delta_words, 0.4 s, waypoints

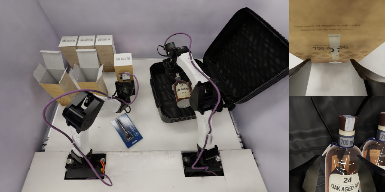R 203 715 607, 18 88 45, 95 -28 16, 59. L -114 796 551, -10 37 92, 99 1 10, 62. Camera 852, 1 85 52, 100 -1 0

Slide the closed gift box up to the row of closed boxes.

R right 16 down 22 away 2 tipnear 3 cw 4 tipright 4 open 1 L up 1 tipaway 0
